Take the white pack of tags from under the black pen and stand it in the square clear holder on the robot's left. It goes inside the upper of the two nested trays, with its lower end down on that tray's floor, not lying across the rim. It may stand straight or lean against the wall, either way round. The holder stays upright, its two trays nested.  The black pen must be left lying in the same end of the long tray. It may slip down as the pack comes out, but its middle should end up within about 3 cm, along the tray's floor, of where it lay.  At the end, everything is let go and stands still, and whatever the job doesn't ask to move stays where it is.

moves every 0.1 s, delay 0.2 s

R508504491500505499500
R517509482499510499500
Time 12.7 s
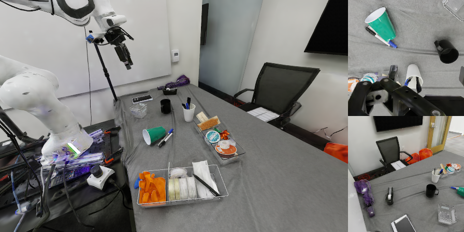C535 R443533418522598504484499599084e327460351

R531516466498518498500
R544522453497524497500
R553527443497529496500
R557530439497532496500
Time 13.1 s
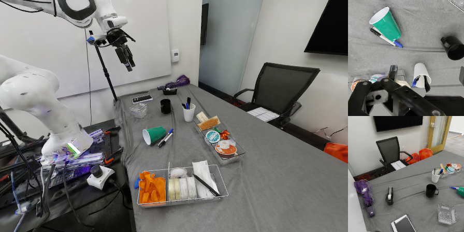C535 R450537409524597499501501600084e329458355

R558531437496534496500
R559532437496534496500
R559531439496534496500
R561530441496534496500
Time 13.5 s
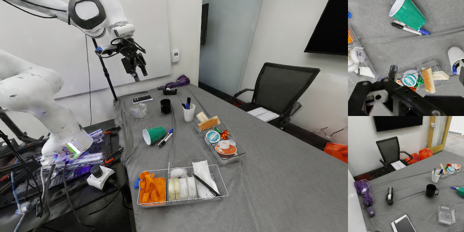C535 R465545392525596489530503595084e337455363

R563529442496534497500
R564529442497535497500
R565533443497534497500
R566536443498534496500
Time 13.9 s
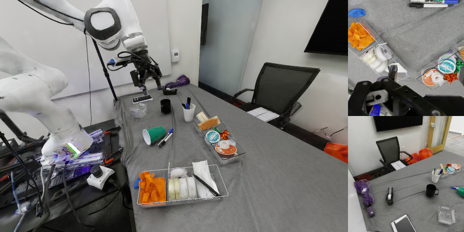C535 R480554372523594476561505579084e354451369

R564542446498532496500
R563546449498531496500
R559551453498529497500
R556554456499527497500
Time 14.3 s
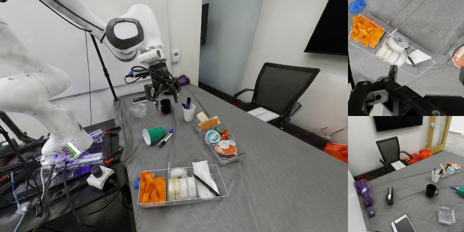C535 R497567353517592466586504551084e381452365

R552557458499525497500
R548558458498524498500
R543558461497521498500
R539557465497519498500
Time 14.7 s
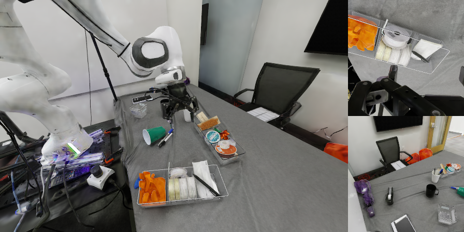C535 R508581342511592462595501531084e400459360

R532548472497516499500
R527538479497513499500
R520522487497508499500
R514509492497505499500
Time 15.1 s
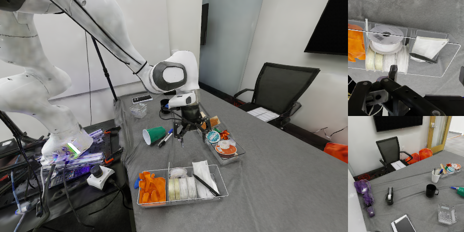C535 R517598333506592461599500514084e415469355

R508500495497502500500
R505496496497502500500
R502496496497501501500
R501497496497501501500
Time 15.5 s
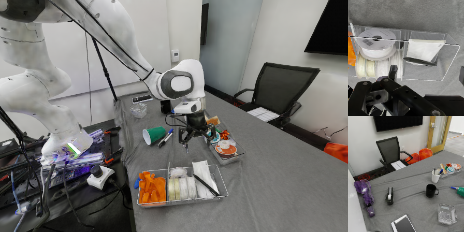C535 R520600332505592460599499512084e419472354

R501498497
hold
hold
hold
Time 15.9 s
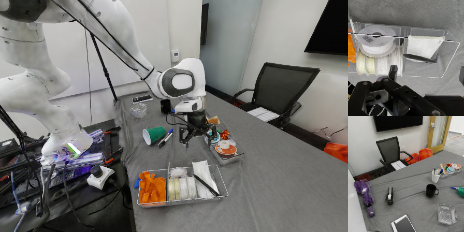C535 R520599331505591458599500511084e419472355

hold
hold
hold
hold
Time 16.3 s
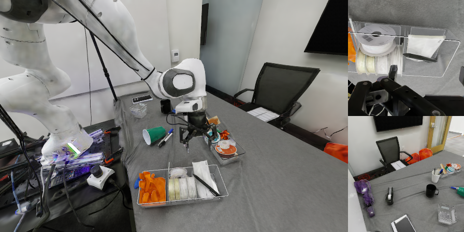C535 R520600331504590457599501511084e421474355

hold
R500510501
R501520501
R503531501
R505539501
R507540501
R508539500
R508532499
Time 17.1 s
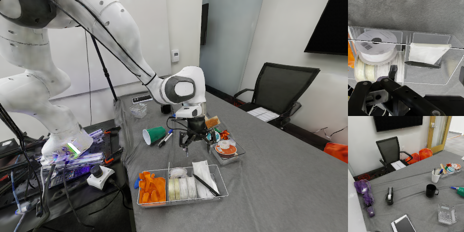C535 R519610331503590457599502511084e424478355

R508525499
R507520499
R506516499
R505511500
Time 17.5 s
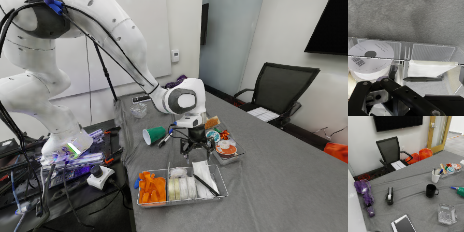C535 R520617330502590457599502511084e428482355

R505507501
R505503501
R504502502
R504501502
